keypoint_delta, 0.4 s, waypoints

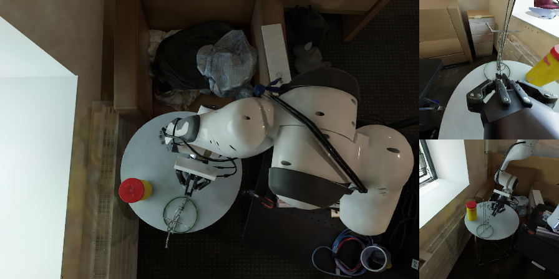R -75 978 -44, -25 57 -78, -95 0 30, 15. Camera 1011, 0 99 15, 100 0 0

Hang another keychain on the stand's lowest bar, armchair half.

R496501489486501504514501495
